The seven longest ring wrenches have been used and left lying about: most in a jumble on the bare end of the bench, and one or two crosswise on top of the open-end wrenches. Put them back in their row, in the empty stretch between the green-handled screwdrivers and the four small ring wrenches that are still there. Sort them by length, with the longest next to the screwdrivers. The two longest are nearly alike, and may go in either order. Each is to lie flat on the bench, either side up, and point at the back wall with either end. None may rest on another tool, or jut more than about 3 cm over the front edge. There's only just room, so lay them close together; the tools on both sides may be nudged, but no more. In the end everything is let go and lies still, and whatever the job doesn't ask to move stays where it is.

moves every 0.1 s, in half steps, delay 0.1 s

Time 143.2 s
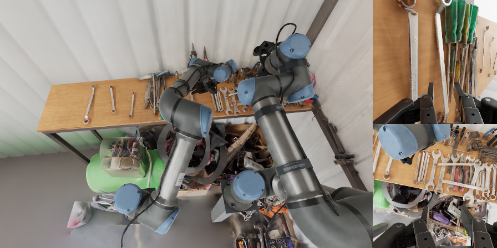C559 R576671407493592539594493534040 L499745457425566494435425493030

R556576568479410478494 L343488494528474468500
R554578564477410478500 L345490494530468466500
R555584562477410478500 L349496495535458463500
R555588562480410476500 L353496496535454463500
R556600564481414479500 L357496494537444464500
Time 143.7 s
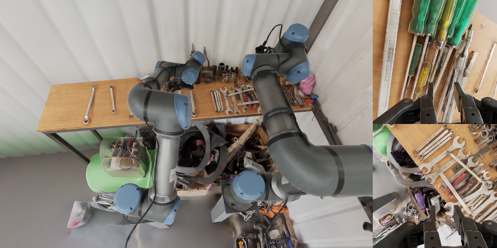C559 R589689422490598516547491588027 L465743456445583495424448461030

R556608564481420479500 L359496495534440465500
R551616559484438485500 L363496495534430469500
R546616554488450488500 L367496496531428471500
R532592538495474495500 L373496497527420472500
R522566524497488495500 L375496495525420474500
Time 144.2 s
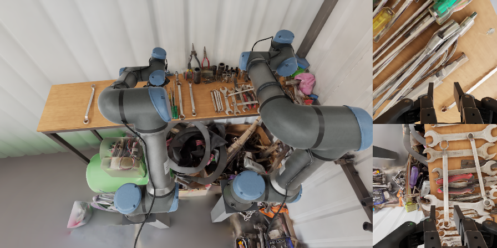C559 R600714435499600500496500600027 L434743454470595497447481417030

R509530510 L379496496522414477500
R504514503 L379494494519414481500
L383494497515410482500
L383494497513410484500
L383496497510408488500
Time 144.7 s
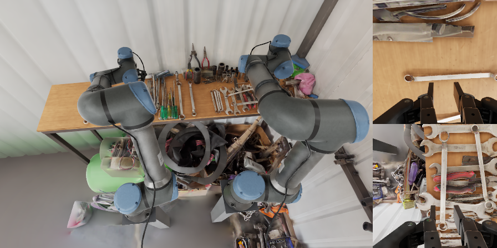C559 R602720437500600500493500600027 L407743453489599498510500401030

L383500495510408489500
L383498497508408491500
L383498497506408491500
L379498496503410492500
L377500494503410494500
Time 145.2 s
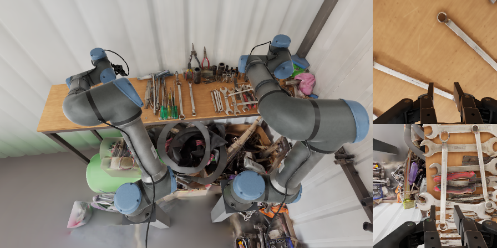C559 R602720437500600500493500600027 L384743452497600500569502428030

L369498494501414496500
L365498494500414498500
L357500494500422498500
L353504494500428500500
L367524494500456500500
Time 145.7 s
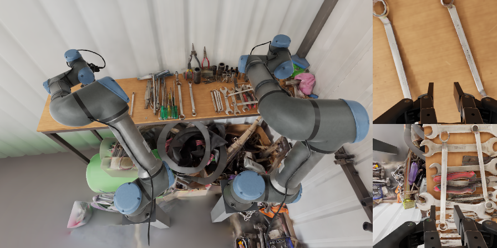C559 R602720437500600500493500600027 L351743451500600500600500493030

L387542495500478500500
L436554495
L470550499
L498530500
L500514500
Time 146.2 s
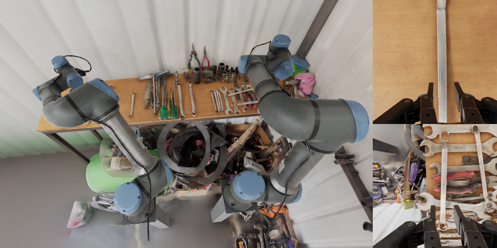C559 R602720437500600500493500600027 L334752450501600500600499508030

hold
hold
R498516502504500501500
R494532501506500499500
R490570500517502495500
R488594502526502490500
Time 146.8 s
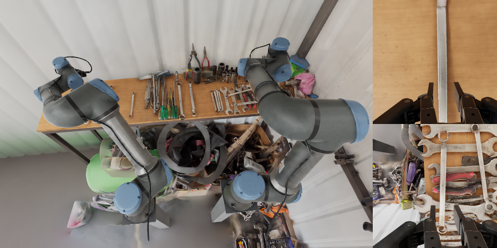C559 R601724437501600503493497600027 L334753450501600500600499508030

R489606502530502489500
R491598503528502490500
R494574501517502495500
R496552499509500497500
R498522500
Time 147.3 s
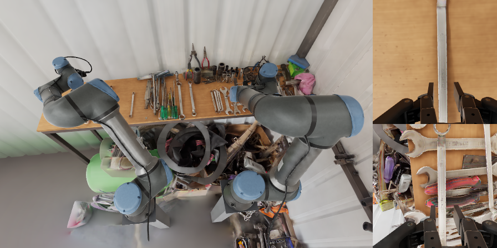C559 R599743438507597521494479598027 L334753450501600500600499508030

R500512500
hold
hold
hold
hold
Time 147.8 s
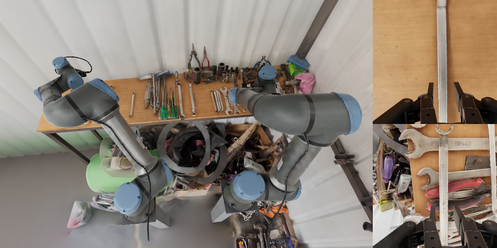C559 R599746438508597522494479597027 L334753450501600500600499508030

R502504502
R503510505502500502500
R503518505
R501522504
R500522502
R502520502
R502518502
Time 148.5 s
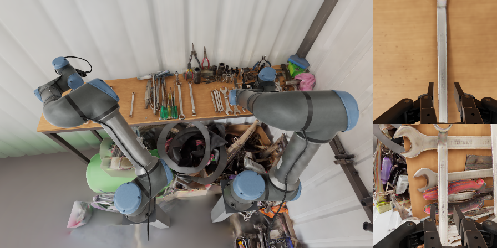C559 R600749439507597523494478597027 L334753450501600500600499508030

R502518502
R500516502
R502514500
R502510500
R500508498
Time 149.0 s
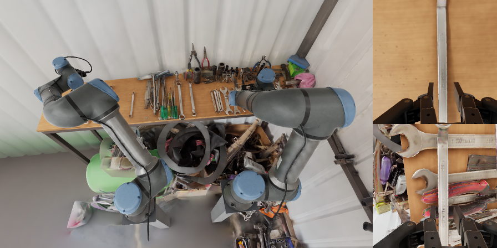C559 R600753440507597523494478597027 L334753450501600500600499508030

R500504498500500500473
R500502498500500500473
R500502500500500500474
R500502498500500500486
R500502500500500500486
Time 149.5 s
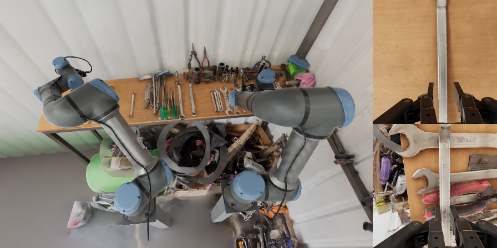C559 R600754440507597523494478597015 L334753450501600500600499508030

R500502498500500500486
R498500498
R500500498
R500480498
R500460498
R473426506500508502490
R446410509500516502490
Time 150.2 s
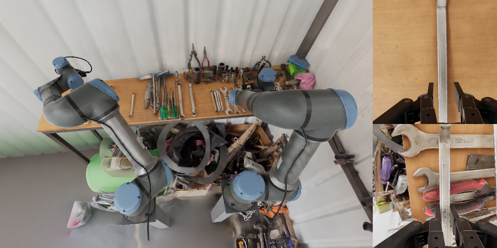C559 R600750439507597522494478597015 L334753450501600500600499508030

R400424518497538506490
R377454520497552508490
R363482522496568512490
R369488521496572512490
R373494519494578511490
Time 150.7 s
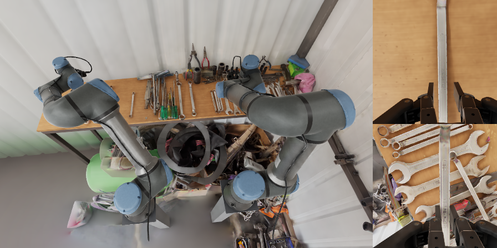C559 R579738442508598518524481595015 L334753450501600500600499508030

R375498520492580511490
R375500518492582511490
R375500518494582513490
R371500519494580513490
R369500519494578513490
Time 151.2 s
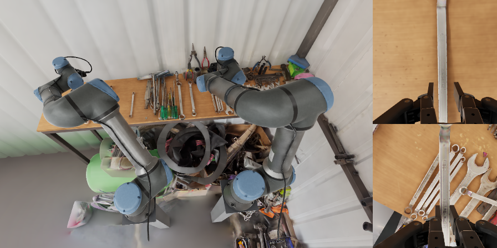C559 R548738447507600506581491558015 L334753450501600500600499508030

R363508520494572511490
R361516519494566509490
R375540520497546508490
R394558517497532506490
R438562510500514502490
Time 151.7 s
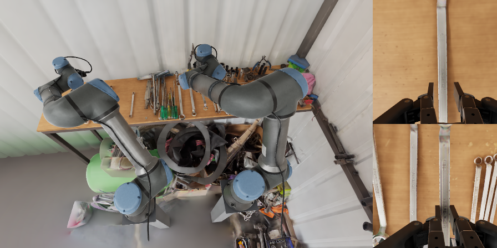C559 R518742451501600500599499512015 L334753450501600500600499508030

R467550505500506500490
R494526501
R498512500
hold
hold
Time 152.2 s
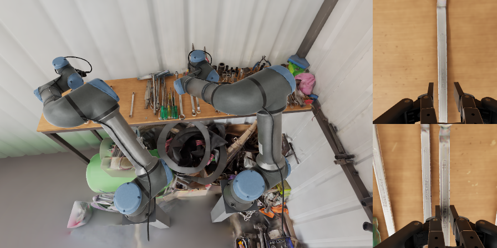C559 R512750452500600500600500508015 L334753450501600500600499508030

R504502501
R506504501
R506514501
R502522500
R502536500
R500544500
R502544498
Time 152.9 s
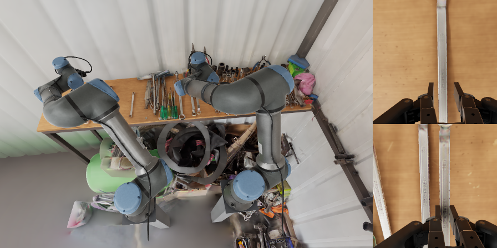C559 R513754453500600500600500508015 L334753450501600500600499508030

R500536498
R500522500
R500512500
R500504500500500500514
R500502500500500502505
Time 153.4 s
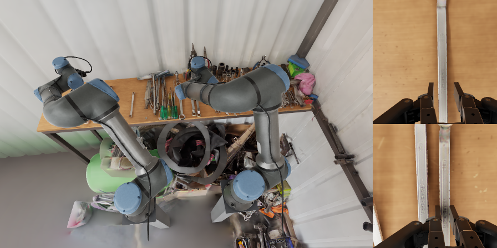C559 R513760453500600500600500508015 L334753450501600500600499508030

R500502500500500500505
hold
hold
hold
hold
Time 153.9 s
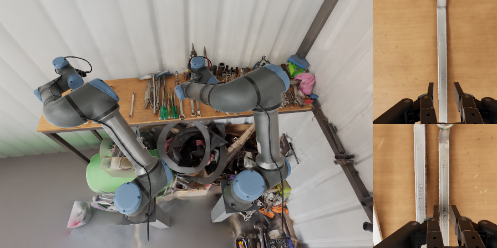C559 R513760453500600500600500508019 L334753450501600500600499508030

L500504500
L500510500
L500516500
L500524500
L500526500
L500526500
L500522500
